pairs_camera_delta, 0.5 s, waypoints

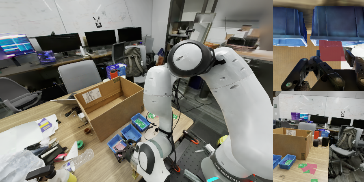R -110 347 649, -65 -2 76, -68 47 -57, 57. Camera 738, -5 -81 -59

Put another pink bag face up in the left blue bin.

position x=+0 y=-2 z=-1 rotation rx=-0.3 ry=-0.1 rz=+0.1 grip=+13
